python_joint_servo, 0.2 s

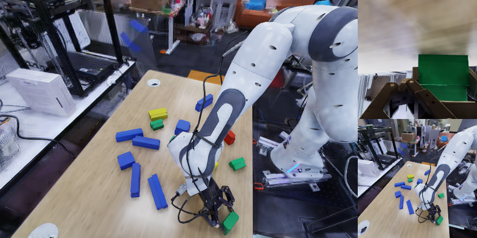R joints -2 31 27 -130 41 119 -152, 289 323 27, -66 51 -55, -61 -79 0, 64. Camera 467 513 693, 7 -69 -72, -98 -16 5
arm.servo_j([-0.038, 0.538, 0.464, -2.261, 0.715, 2.084, -2.647])
arm.gripper.move(0.064)

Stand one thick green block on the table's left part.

arm.gripper.move(0.030)
